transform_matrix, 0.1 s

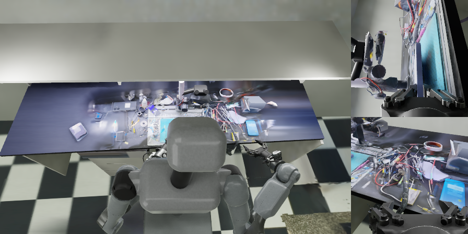R 296 -452 97, 75 31 -58, 39 -92 2, 89. L 403 12 27, 85 -47 -23, -25 1 -97, 14. Camera -167 16 1283, 48 0 -87, -1 -100 0
right matrix: 0.528 0.394 0.752 0.296 0.240 -0.919 0.313 -0.452 0.815 0.016 -0.580 0.097; gripper: 0.089
left matrix: -0.461 -0.253 0.851 0.403 -0.881 0.009 -0.474 0.012 0.112 -0.967 -0.227 0.027; gripper: 0.014

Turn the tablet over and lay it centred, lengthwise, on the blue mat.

left matrix: -0.463 -0.292 0.837 0.403 -0.883 0.069 -0.464 0.012 0.077 -0.954 -0.290 0.029; gripper: 0.031
